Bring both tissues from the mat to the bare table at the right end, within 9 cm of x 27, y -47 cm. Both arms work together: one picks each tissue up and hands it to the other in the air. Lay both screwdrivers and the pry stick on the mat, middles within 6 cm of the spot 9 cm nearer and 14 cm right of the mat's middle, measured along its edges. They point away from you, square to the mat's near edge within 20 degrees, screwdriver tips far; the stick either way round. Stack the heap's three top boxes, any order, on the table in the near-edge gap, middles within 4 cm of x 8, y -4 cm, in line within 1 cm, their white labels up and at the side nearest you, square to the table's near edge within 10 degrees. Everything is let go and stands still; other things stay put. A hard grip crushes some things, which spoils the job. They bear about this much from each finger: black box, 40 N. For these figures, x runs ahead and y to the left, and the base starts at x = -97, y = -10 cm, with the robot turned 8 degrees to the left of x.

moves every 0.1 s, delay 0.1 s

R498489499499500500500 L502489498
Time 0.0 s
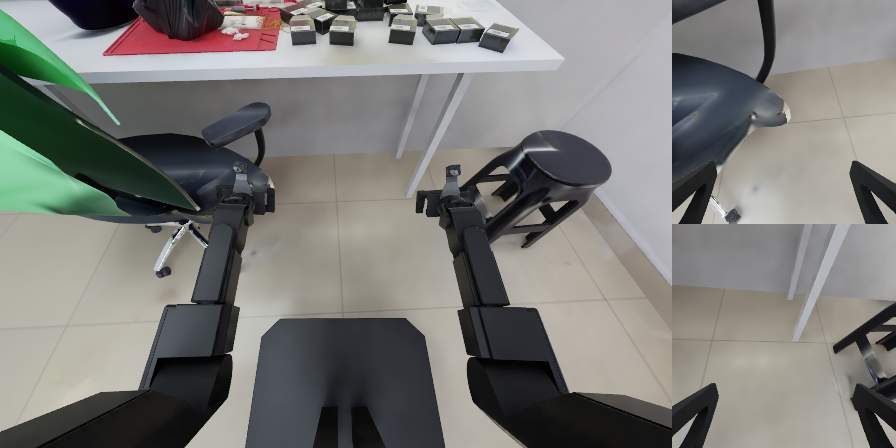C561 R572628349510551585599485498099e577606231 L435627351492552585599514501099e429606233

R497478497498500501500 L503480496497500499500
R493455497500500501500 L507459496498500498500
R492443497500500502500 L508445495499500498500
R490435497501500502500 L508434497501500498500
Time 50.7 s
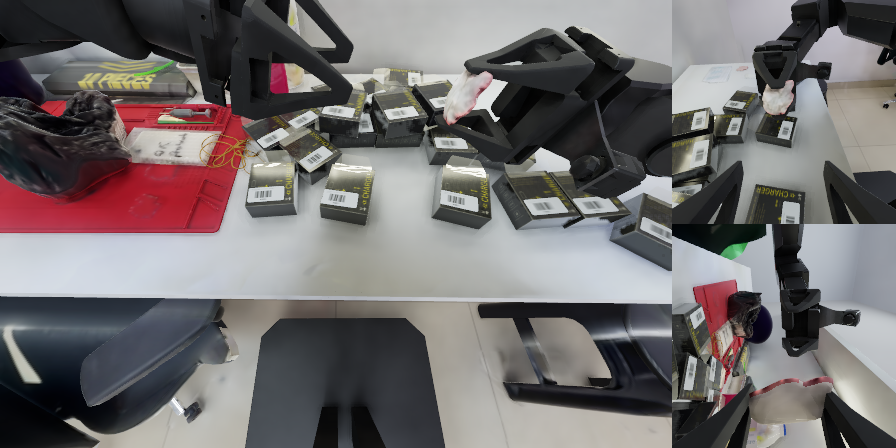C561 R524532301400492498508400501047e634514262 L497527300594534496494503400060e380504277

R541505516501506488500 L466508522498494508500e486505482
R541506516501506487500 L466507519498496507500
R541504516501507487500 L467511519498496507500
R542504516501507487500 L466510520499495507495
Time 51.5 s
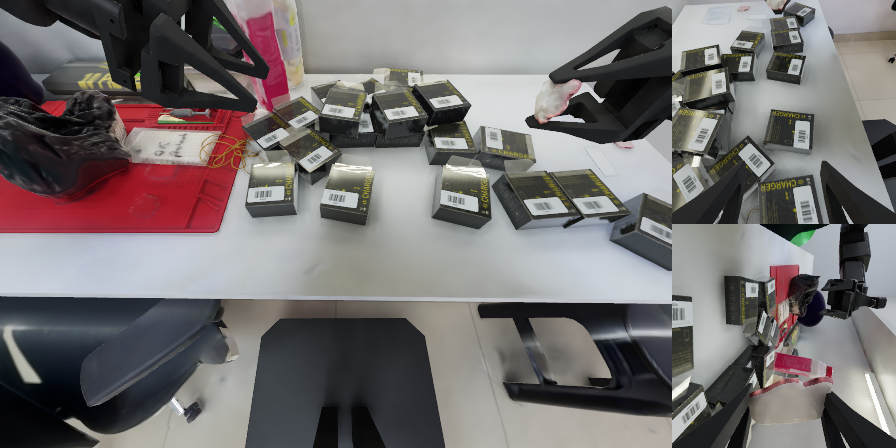C561 R551538306405530503470404500047e640510241 L475534307582557496494502400055e374503267

R542500514502506489500 L465508518499495508500
R543500514502506488500 L465508517499495507500
R544501514502506487500 L464510516499495508500
R543499513502506489500 L464509516499495508500
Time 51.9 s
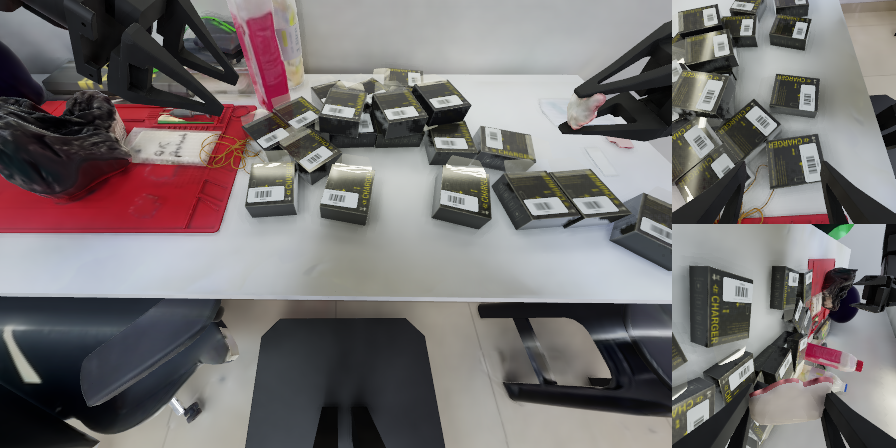C561 R565542309412548505452412501047e641509236 L464538311573568497494502400055e373502265

R543500513502506489500 L464508515499495507495e494505491
R544502512501506488500 L464508515499496507495e495505493
R542500511501507489500 L466508514499495506500
R543500511502507489500 L466512514498495507500
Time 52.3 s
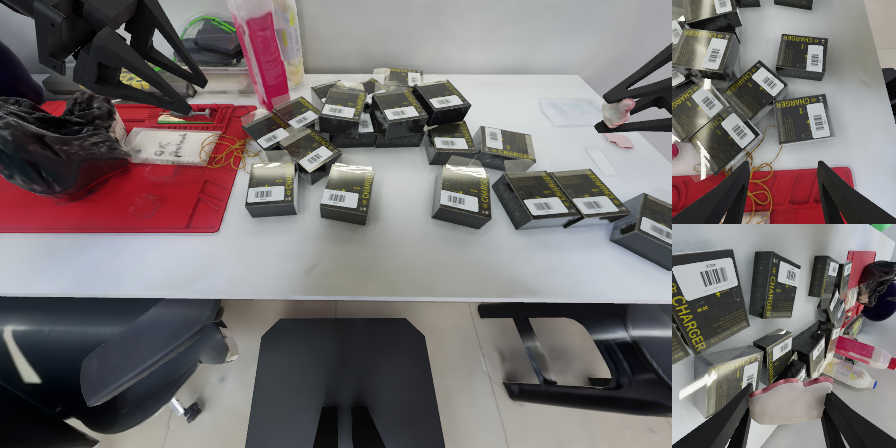C561 R579545312423563508437423502047e641509233 L453541315563577499494503400050e372502263

R544500510502506488500 L466512511498496507500
R543500510502506489500 L467510512498495507500
R542500510501506489500 L467508512499495507500
R544502509501506488500 L468508512499496507500
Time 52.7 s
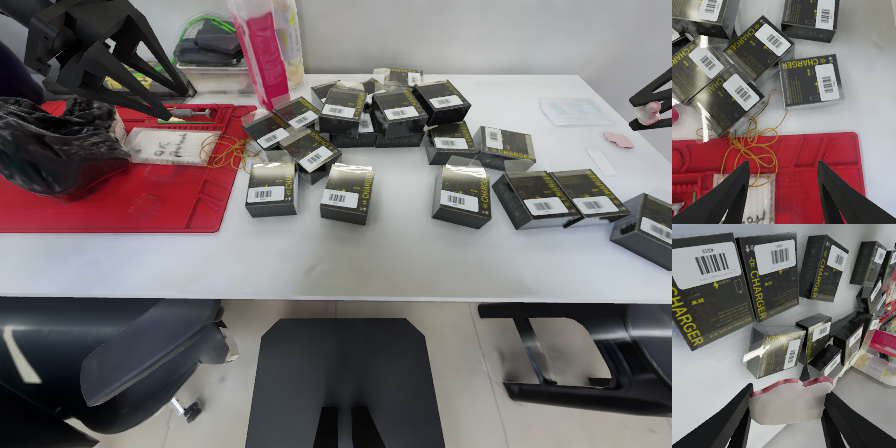C561 R595547315439579511421438504047e641509232 L442545318553585498494502400050e372502263

R542501509502505489500 L469509512499496506500
R542504508501505489500 L472510514499496507495
R543507507500506488500 L474511517499496508495
R539507506500505489500 L478511516499496507494
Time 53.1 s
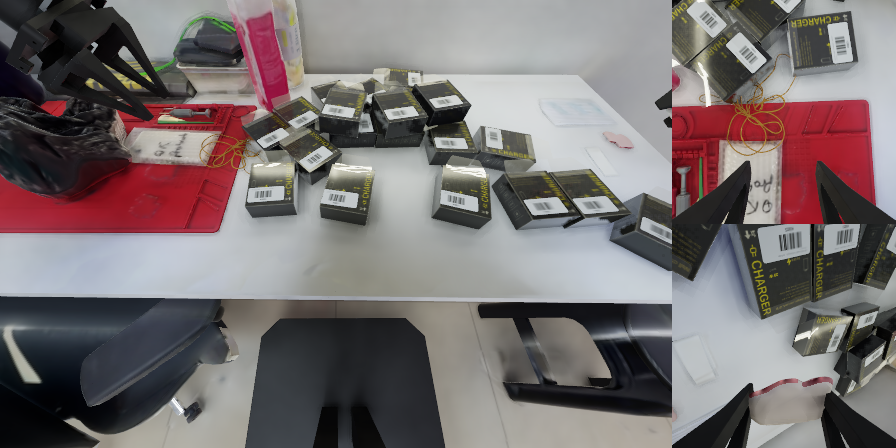C561 R608549317453587514412452505047e641508232 L433548322545589499496501400046e372501263

R537511505500505489500 L483512519500497508494
R538515504500505487500 L485513519499498508494
R534517502500504489500 L487514518498498507500
R532521500500504490500 L489515518499498506500
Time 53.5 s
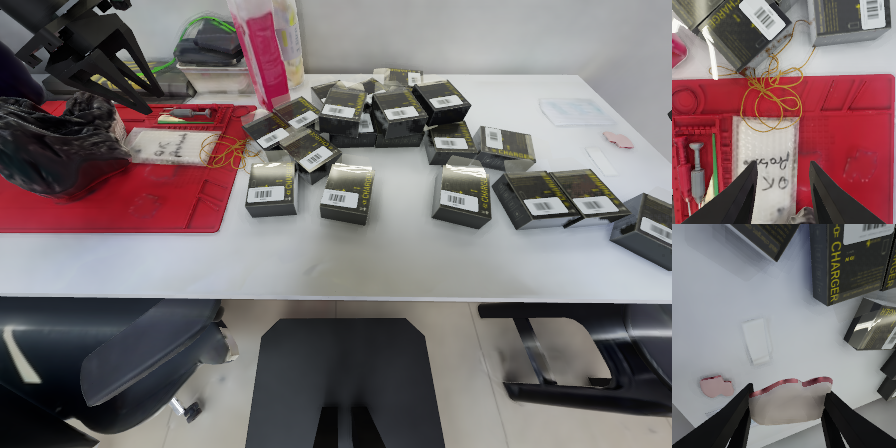C561 R621553320471594517405469507047e641508233 L428551328535594500497502400038e375500267

R534527498499505488500 L490516518499498506500
R532528496498505488500 L492517516497498506500e512496516
R531526495498505489500 L493517519498498506500e515494519
R530526495498505490500 L490517521498498509500
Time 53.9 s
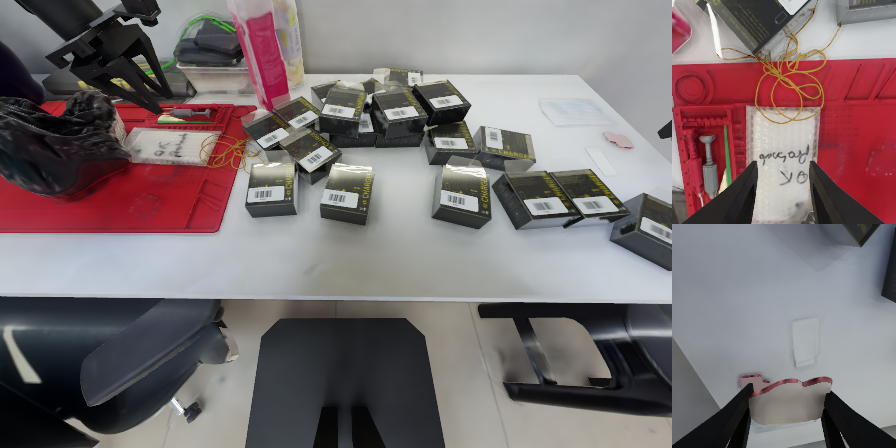C561 R631562321489598518401487509047e641509233 L426556334527596500496501400038e379499273

R526525494498505492500 L492511523499497507500
R520522494498504495500 L492513522500497507500
R516519495499503497500 L491515519499498507500
R515519495499503497500 L492518517498498506500
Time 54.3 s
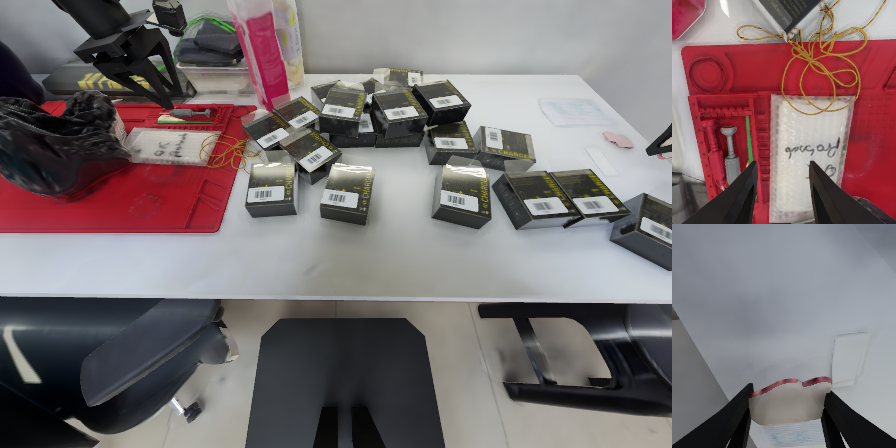C561 R637570321499598518401497511047e641509235 L425559343516599501496502400038e385498281

R513520494498503498500 L493517517498497506500
R510521494498503499500 L494515515498498504500
R509514495499503500500 L492514513499498505500
R508507496 L493514512499497504500e512502511
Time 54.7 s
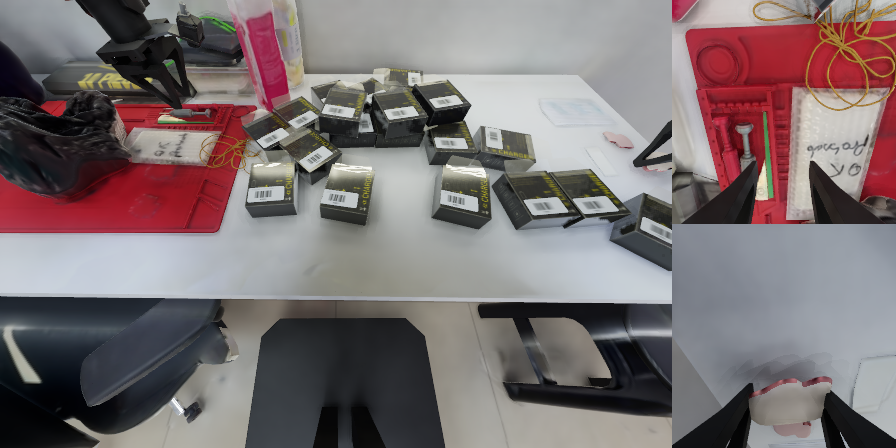C561 R639577320502598518401500512047e641510235 L423563350507600501496501400038e391499287

R508502498500502500526 L495513509498498503500e511501510
R507501498499502500526 L492511509498498504500
R507493497499503500516 L493509508499498503500
R507484497 L492510507499497503500
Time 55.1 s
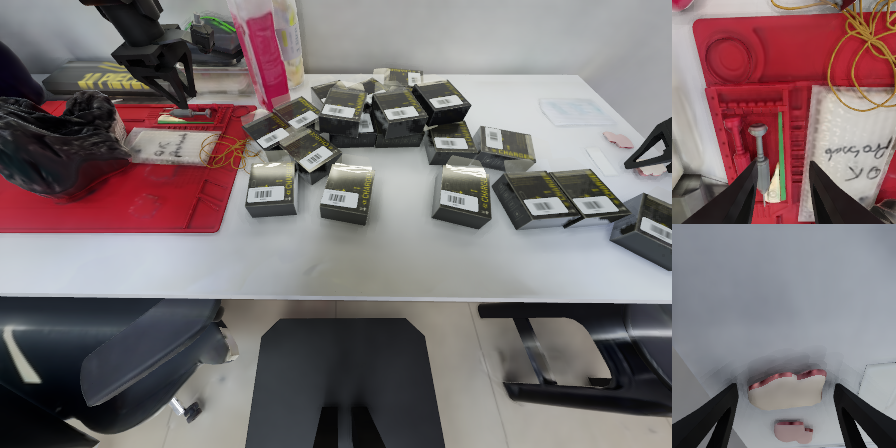C561 R639577320502598517401500512071e641510235 L423565353504600501496501400038e395499290

R505475500 L494511504498498502500
R505471502 L495510503
R505475501 L495509503
R505480499 L495509502499498501500
